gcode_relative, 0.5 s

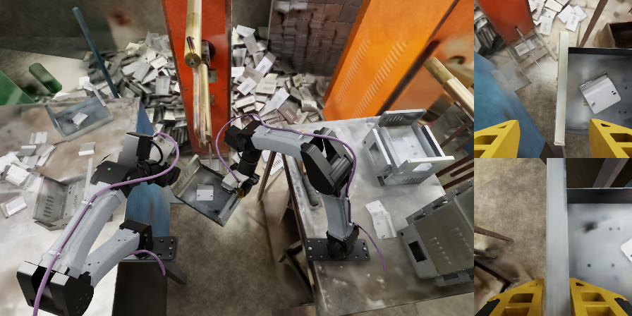R 166 13 75, -52 29 -81, 53 85 -4, 12. L 212 228 167, 53 -29 -80, -47 -88 1, 45. Camera -199 22 899, 52 -1 -85, 0 -100 1

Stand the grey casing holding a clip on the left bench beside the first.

T1 G91 G1 X0.5 Y0.0 Z0.3 A0.0 B0.0 C-0.2 S0.0
T2 G91 G1 X-0.6 Y-0.9 Z-0.1 A0.0 B0.1 C0.0 S46.3
